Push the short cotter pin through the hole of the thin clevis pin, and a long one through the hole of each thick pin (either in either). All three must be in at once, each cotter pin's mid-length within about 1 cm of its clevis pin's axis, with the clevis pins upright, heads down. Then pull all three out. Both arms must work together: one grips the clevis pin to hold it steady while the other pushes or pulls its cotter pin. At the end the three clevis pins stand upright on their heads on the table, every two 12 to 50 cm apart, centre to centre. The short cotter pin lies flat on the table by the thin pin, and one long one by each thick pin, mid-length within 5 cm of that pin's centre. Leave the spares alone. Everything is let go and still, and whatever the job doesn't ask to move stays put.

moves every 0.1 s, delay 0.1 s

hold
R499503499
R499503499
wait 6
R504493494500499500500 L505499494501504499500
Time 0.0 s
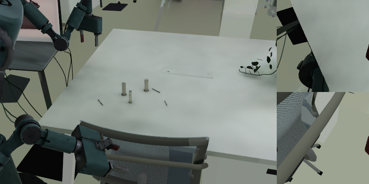C533 R487661406575559528531506405086e375651354 L434650608496600500587503451086e409634569

R507487489500498499500 L510497488502509498500
R513472477500496498500e530483446 L521494474504518496500
R518461468501495498500e539468426 L529492463506525495500
R521452463499494497500 L534491457506528493500
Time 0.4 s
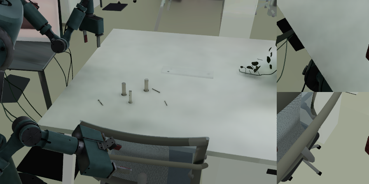C533 R491654399574559532535507406086e383647341 L440648600500600504576503434086e409634564

R519450464499494498500 L536490455506530492500e499496467
R518447466499496499500e531439441 L536490454505530491500e499495468
R516445468499498500500e527431447 L536490453503530491500
R513443474497500502500 L535490453502531491500
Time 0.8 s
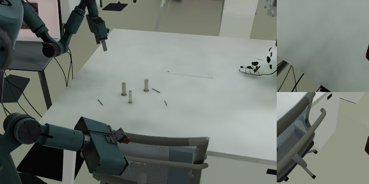C533 R499632385574557537541506409086e397625316 L456644581516598509540502408086e408633552

R511440479497502504500 L536489453502530490500
R505442490496504505500 L536490454500530490500
R499447500496506505500 L535490454499530491500
R494458512496506505500 L535489454498530491500
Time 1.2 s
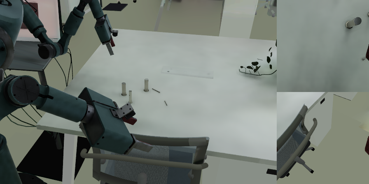C533 R501609378571564531536505407086e410593303 L471640561532595499495501400086e408631547

R491466519497507505500 L536489453497530490500
R486472533497508504500 L534489455496529491500
R482475544497509503500 L532489458496527492500
R481484553497506501500 L523491470497519494500
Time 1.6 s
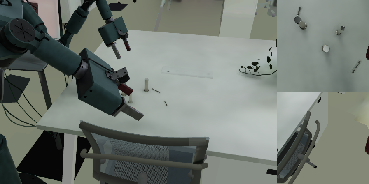C533 R497594388569569520523506403086e418553308 L486636541539590479452500412086e411627546

R482492559497505499500 L514494481498512496500
R486500560498502496500 L507497492499505499500
R490505559498499494500 L502499498e500497495
R494511557499497492500 Le499499495
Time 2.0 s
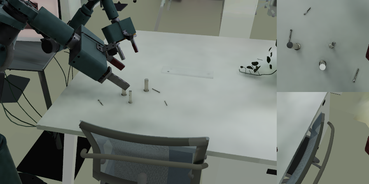C533 R491591413573567514516504401086e427518335 L491634535539587471440500420086e413624547

R497514557500495491500
R500518558500491490500
R502521560500488488500
R502525560501484488500
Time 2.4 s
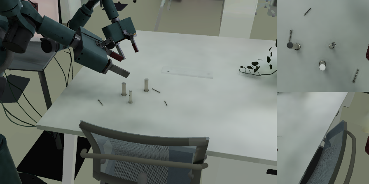C533 R490597437580556522525503403086e439506369 L491634534539587471440500420086e413624546

R501527561502482488500
R499531559503479490500
R496535558503475492500
R492540551502472496500
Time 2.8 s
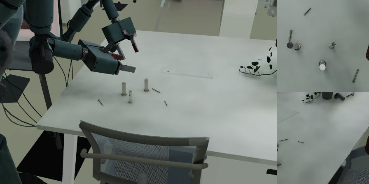C533 R491608463578540547551501414086e457515397 L491634534539587471440500420086e413624546

R488544547500470499500
R489544532495472504500
R489543519491474506500
R494528507492482505500
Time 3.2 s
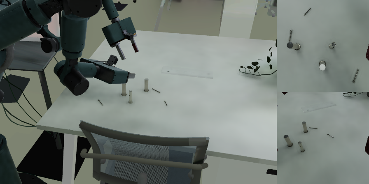C533 R486626480551544574582500443086e470529400 L491634534539587471440500420086e413624546

R496518500493490504500
R499507500496496501500
hold
hold
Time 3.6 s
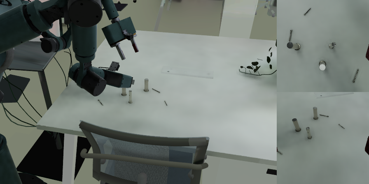C533 R485633481539552576589500455086e472531395 L491634534539587471440500420086e413624546

hold
hold
R499505507499502501460
R498511514498504502460
R495523529495507503470
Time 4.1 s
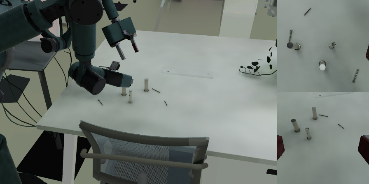C533 R485634483540553575588500453063e471531400 L491634534539587471440500420086e413624546

R494533541493511504488
R490537548494512504494
R489539549495513504500
R488538551498513502500
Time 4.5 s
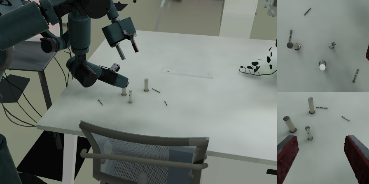C533 R484647500549561562579500438044e465539425 L491634534539587471440500420086e413624546

R489536552500513500500
R489531552503514497500
R488527553505514495500
R489533545505512494500
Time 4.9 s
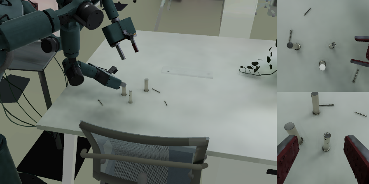C533 R481661522562559552564500423043e453556450 L491634534539587471440500420086e413624546

R490539538505510494500
R493532524503507496500
R493521515502504498500
R498509507
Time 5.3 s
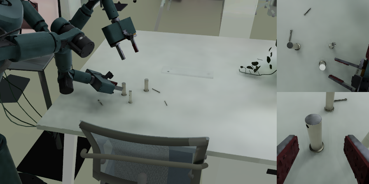C533 R478675536573551546554500416043e443580460 L491634534539587471440500420086e413624546

R499503501
hold
hold
hold
R506505504500500500486
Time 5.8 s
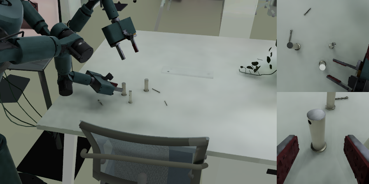C533 R477677536573550546553500415043e442584461 L491634534539587471440500420086e413624546

R512511509500500501486
R513513511500500501493
R514513511
R507508506500500500470
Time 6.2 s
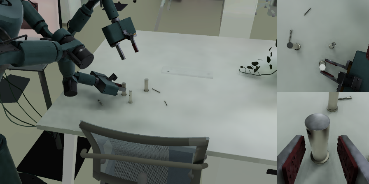C533 R482680541573550546553500415030e443588460 L491634534539587471440500420086e413624546

R501503501500500500471
R500500500500500500482
R500500500500500500482
R500500500500500500482
R500494500
R500488500
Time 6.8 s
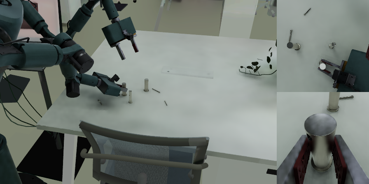C533 R484681541573550546553500415019e443591460 L491634534539587471440500420086e413624546

R501491500
R501497500
hold
hold
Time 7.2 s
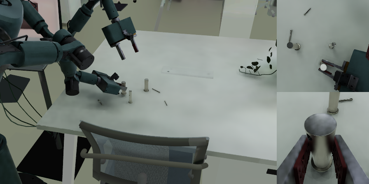C533 R483679541573551546553500415019e444588460 L491634534539587471440500420086e413624546

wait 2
R498498498500497500490
R495496496500494500490
R490492491500487500490
R485490487500482500490
R484488482499477499490
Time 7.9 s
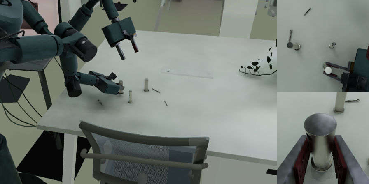C533 R479677539566551556564501423019e447581458 L491634534539587471440500420086e413624546

R482487481499474499490
R485489479500474499490
R486492479500474499490
R488497478500474499490 L494507499502502502495
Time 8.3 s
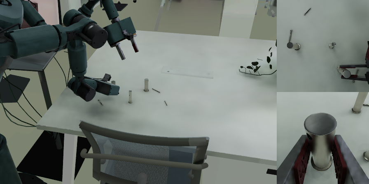C533 R471672531540551576588500453019e458569450 L491634534539587471440500420086e413624546

R490499478500474500490 L488515497504503505495
R494500476499475500490 L477531493509505511491
R497500476500475499490 L467544489513507515491
R500500476500474499490 L461550488515508517491
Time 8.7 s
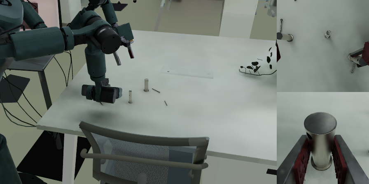C533 R466672521508551586600501490019e471567437 L484643532528593478435501424076e411626545

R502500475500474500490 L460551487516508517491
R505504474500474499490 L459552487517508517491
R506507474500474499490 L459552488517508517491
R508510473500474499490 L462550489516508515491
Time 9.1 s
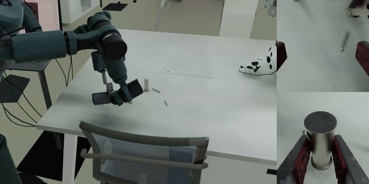C533 R467672511475550583596501528019e476568429 L467665527502600500426501433064e406632541

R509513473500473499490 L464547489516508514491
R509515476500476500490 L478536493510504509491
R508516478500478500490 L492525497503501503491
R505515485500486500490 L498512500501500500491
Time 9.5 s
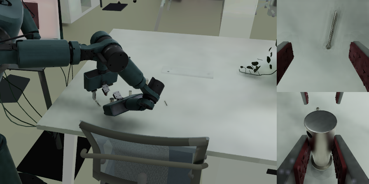C533 R471677500447551568579500561019e477579430 L455682523486597518421500439050e402635538

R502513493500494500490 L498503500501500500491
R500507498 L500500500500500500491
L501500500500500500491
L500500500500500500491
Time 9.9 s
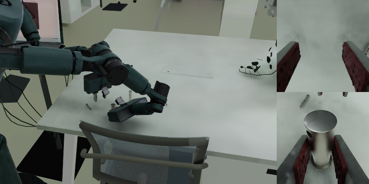C533 R472682497441550563573500568019e476588430 L455684524486597519421500439037e401636538

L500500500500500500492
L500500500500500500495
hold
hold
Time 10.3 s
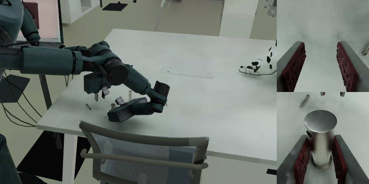C533 R472682497441550563573500568019e476588430 L455684524486597519421500439029e401636538

hold
L494498495502502502500
L488495491505504504500
L477490482509508506500
L468487475513511508500
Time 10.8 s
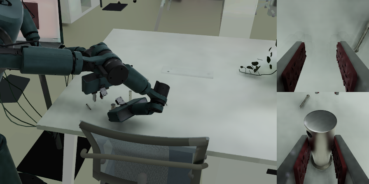C533 R472682497441550563573500568019e476588430 L453683522484596522419500441028e401635536

L478500482508507506500
L492513493503503502500
L497510498
L499502499
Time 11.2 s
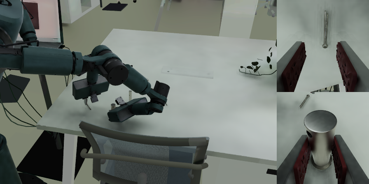C533 R472682497441550563573500568019e476588430 L444683515480591536413500450028e399633530

hold
hold
L498506502500499500495
L496512503500499500495
L497514502500500501491
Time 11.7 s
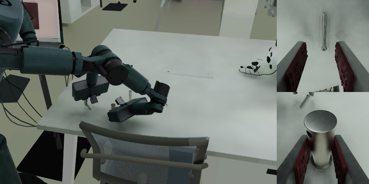C533 R472682497441550563573500568019e476588430 L443685515480591536413500450025e399633530

L498513501500500501491
L499507501500500500491
L500502501500500500492
L500500500500500500494
